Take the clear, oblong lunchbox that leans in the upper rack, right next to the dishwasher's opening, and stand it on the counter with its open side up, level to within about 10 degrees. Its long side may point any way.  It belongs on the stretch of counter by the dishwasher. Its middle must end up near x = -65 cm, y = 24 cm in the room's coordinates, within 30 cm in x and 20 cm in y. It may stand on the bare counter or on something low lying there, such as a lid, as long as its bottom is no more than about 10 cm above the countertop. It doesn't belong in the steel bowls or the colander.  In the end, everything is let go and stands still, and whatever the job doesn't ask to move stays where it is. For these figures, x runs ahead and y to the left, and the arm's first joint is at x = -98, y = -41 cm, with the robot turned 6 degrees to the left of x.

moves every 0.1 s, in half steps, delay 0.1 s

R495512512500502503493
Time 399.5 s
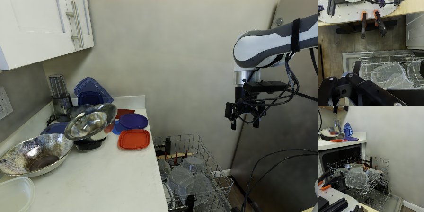C524 R584584376506596471401502486088e624497287

R490522520499502504493
R475548545499506510495
R465570565499510516500
R453600590498514520500
R449620607497516524500
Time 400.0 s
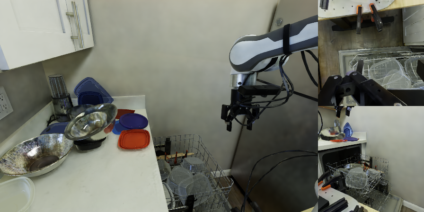C524 R580590382502596472401499489081e622495293

R444634619496516526500
R441640625497516527500
R437638632497516527500
R436636636497516527500
R433634639497516527500
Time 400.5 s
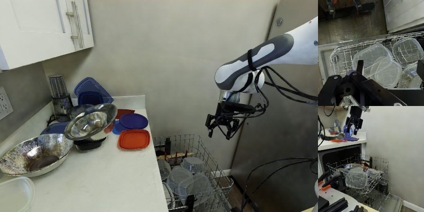C524 R570614401484595473401483499081e615494318

R432636641497516527500
R432640641497516527500
R432642641497516527500
R432644641498514526500
R430646639500514527500
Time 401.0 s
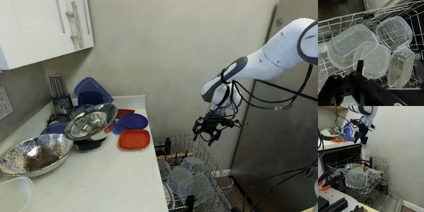C524 R558638422466590474406468510081e606504349

R425646637500514527500
R420648636501514528500
R419650634501516528500
R417652633501516528500
R417652627501516525500
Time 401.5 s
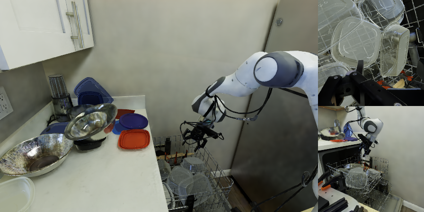C524 R546663442451584477413455518081e601527373

R416654626501514525500
R421642611503514524500
R424630599502512521500
R439602579504510517500
R452576565504508514500
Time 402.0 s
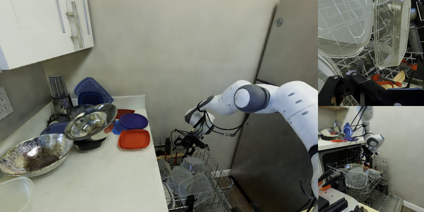C524 R533689458441578480420446524081e599556387

R467544548502506510500
R479520535502506507500
R487504523500504506500
R489498515
R492496509
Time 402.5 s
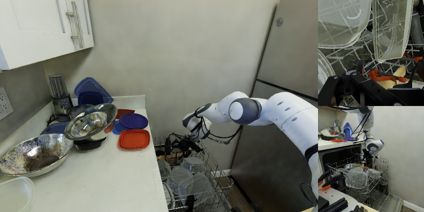C524 R529697464438576484422442525081e598569389

R493498505
R496500502
hold
hold
hold
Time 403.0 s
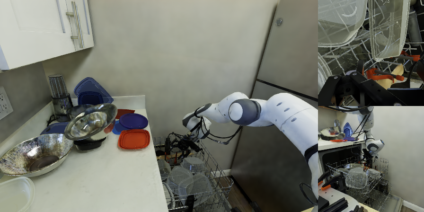C524 R528696465437576484423441526081e598570389

hold
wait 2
R493510499
R480520498497498500500
R460540496
R445558496497496500500
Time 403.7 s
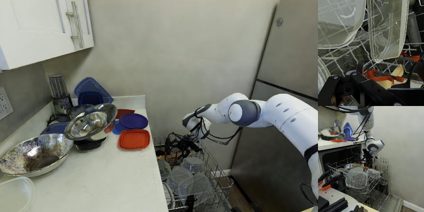C524 R527697465436575483424441527081e597572389

R439566493
R440570494
R453560498
R465548500
R473538503
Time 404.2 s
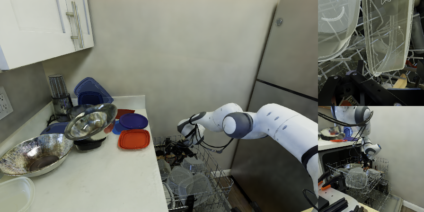C524 R517707462435574481425440528081e593584387

R477532501
R485522502
R490516502
R494510503
R496506502
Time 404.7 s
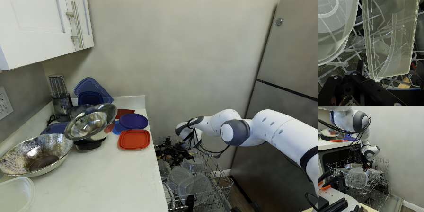C524 R514711462435573481425440528081e591591386

R497504500
R499506499
R497504497
R497504497
hold
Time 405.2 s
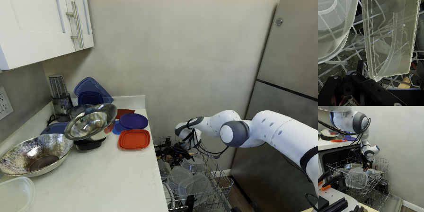C524 R513711462436574481424441526081e591592385

hold
hold
hold
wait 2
R503500503500500500460
R503500503500500500460
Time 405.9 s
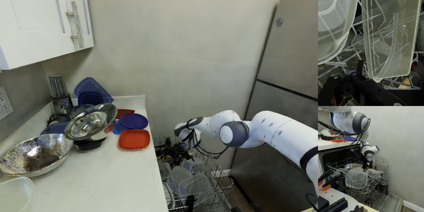C524 R513711462436574481423441526079e591593385

R504500501500500500460
R503502500500500500460
R503502500500500500460
R503502500500500500460
R503502500500500500460
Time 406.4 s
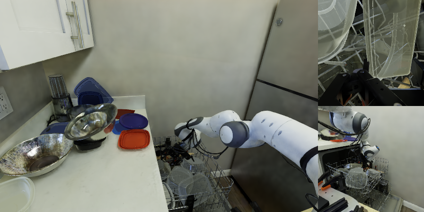C524 R513711462436575481424441526066e591592385

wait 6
R503488500
R503476500
R503458500
R503440500
R501406499
R501378496
R504354487497500500490
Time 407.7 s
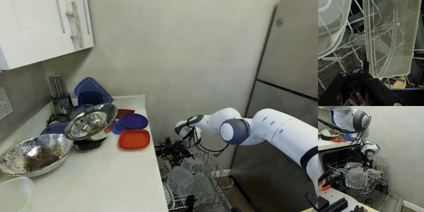C524 R513707464436575481424441526065e591588386

R509340478494502503490
R541344467491504513490
R569352454484508523490
R598372440479508532490
R614386428477506541490
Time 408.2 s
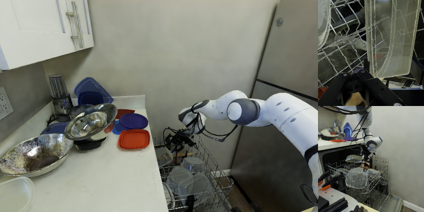C524 R518685466431570481428438530064e597568389

R615400426478506542490
R607408427479506543490
R578422435485506538490
R551432444489504530490
R518448457494502519490
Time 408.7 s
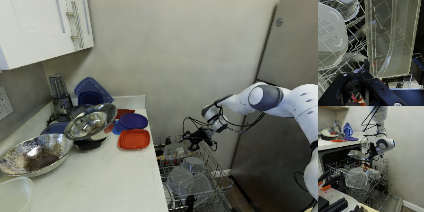C524 R541673460416549477446428544064e617558391

R493456466499500510490
R479462473502498507490
R476464476
R481466480
R486468482
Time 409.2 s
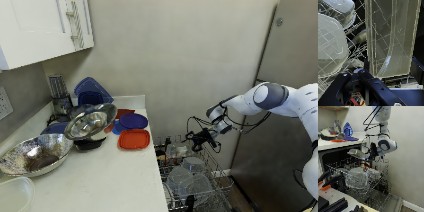C524 R543671457413543477451426546064e622557390

R492472482
R495482482
R498492485
R500502492
R500506497
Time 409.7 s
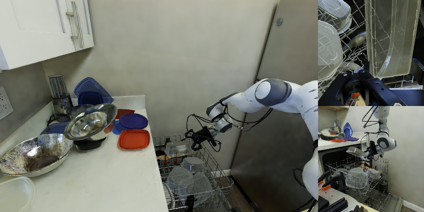C524 R542666455412542477452425545064e622552389

R501508501
R502508507
R502506507
R502506507
R500506508
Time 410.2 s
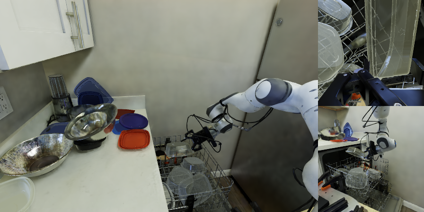C524 R542666454413542476452425545064e622552389

R499504507
R499504507
R499504507
R501492496493504499490
R505478486486508498490
R509450460469516496490
R517422434453522492490
R523386397434528489490
R528358371422532488490
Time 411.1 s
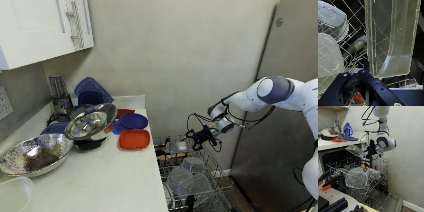C524 R542662452411540478455432558064e622547387

R528342350410534489490
R527336336404534486490
R521344330402534486490
R516350328399534487490
R504362328399532487490
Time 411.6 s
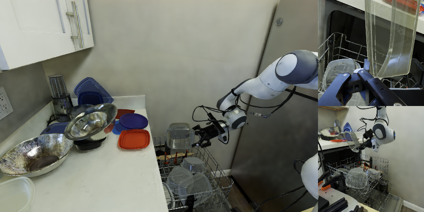C524 R545638432408532478469476592064e623523374

R497370330397530488490
R488382335399526489490
R478390340398526491490
R467402343396522492490
R458412346395520494490
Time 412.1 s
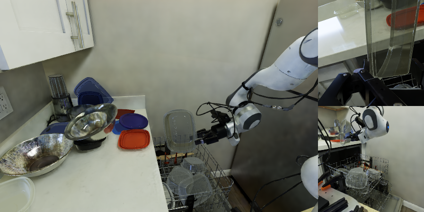C524 R542619406405522477486536592064e620506354

R446422348396518495490
R436430350396516495490
R418436350398514497490
R405440349398512497490
R385448353403510493490
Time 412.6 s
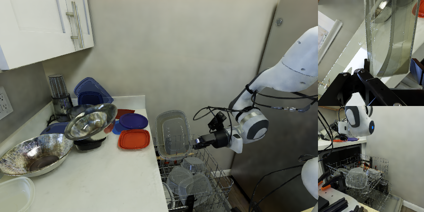C524 R529607382402508479495585553064e614498339

R373456358409508493490
R357470375426504492490
R347484391439500490490
R343504411450498490490
R338516429457496491490
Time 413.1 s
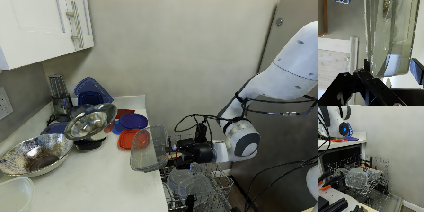C524 R503603359401500484499600506064e605496329

R352530449466496493490
R365542464469498496490
R403550482477498498490
R433554493482500499490
R458550502489500501490
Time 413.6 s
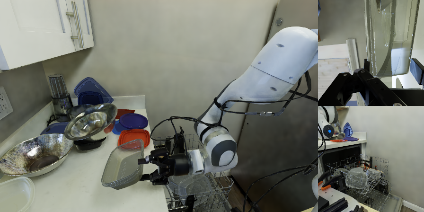C524 R482608349402502483504599489064e598500337

R472542504
R478528504
R480514501
R481504497
R484500494
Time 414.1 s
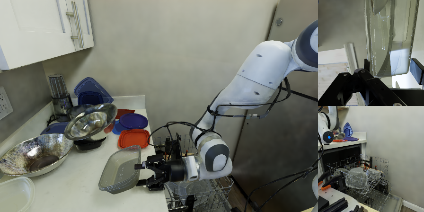C524 R479614350401501485503599485064e595506348

R487500494
R490500493
R493500496
R497500497
hold
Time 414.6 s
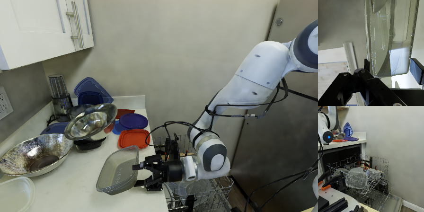C524 R478614349401501483503599486063e595507349

hold
hold
hold
hold
R499504499502498491516
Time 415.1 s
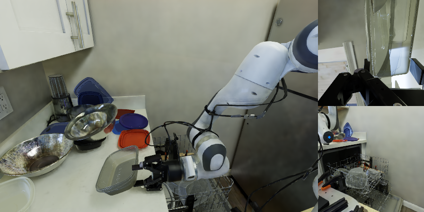C524 R477614349402501483503599486063e595507349

R496510496506498484516
R493516493513498474516
R490514491518496468510
R489512488522496464500
R492516490522498461500
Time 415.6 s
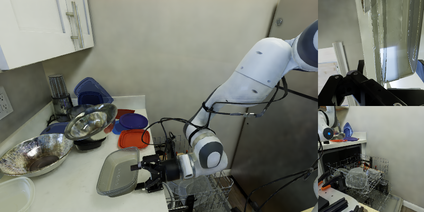C524 R476618349403512481514599491079e594505346

R494516495522500461500
R496516496522502464500
R496512496520502466500
R496510496518502471500
R506500497512502481500
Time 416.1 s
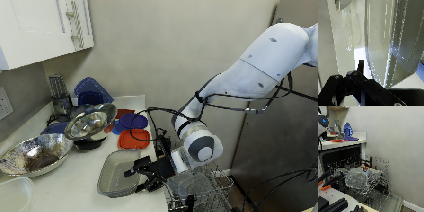C524 R474623348409538481537593504079e593502337

R517494499507502490500
R531490501
R544490502
R568484505
R587476508
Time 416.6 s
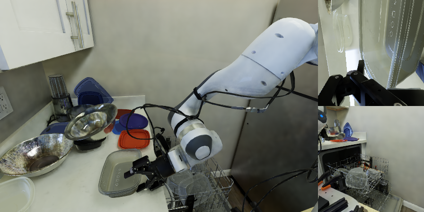C524 R475624349412544483544590507079e594501334

R602450509
R609430507
R612414504
R610408500
R597418494
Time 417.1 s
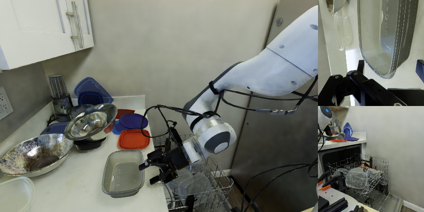C524 R489617353412545483545589506079e601496320

R584432490
R562456486
R542474484
R527486482
R519494482
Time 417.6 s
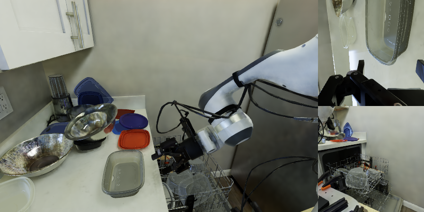C524 R498608355412546485545589507079e608494301

R516494482499496504500
R513494482499496504500
R512494487
R510494492
R506496497
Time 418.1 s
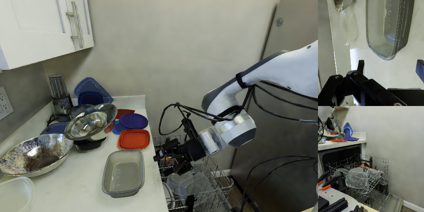C524 R500608352412544483544590507079e609494299

hold
hold
R497500503
R497502503
R497502503
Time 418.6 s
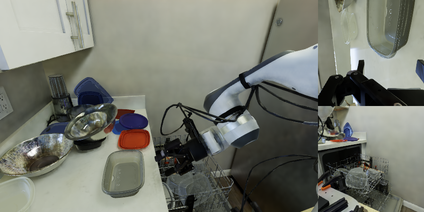C524 R501607352412544484543590508079e610495297

R497502503
R497502503
R496502502
R496502502
R496502502
R496502502
R496502499
R496502499
R496502499
R496500502
R496500502
R497500503
hold
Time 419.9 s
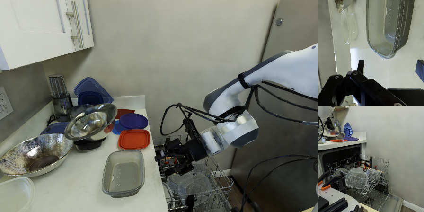C524 R501607352412544483543590508079e610495298

hold
hold
hold
hold
hold
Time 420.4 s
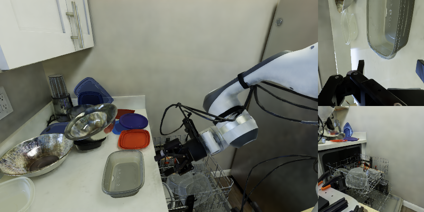C524 R501607352412544483543590507079e609495298

done
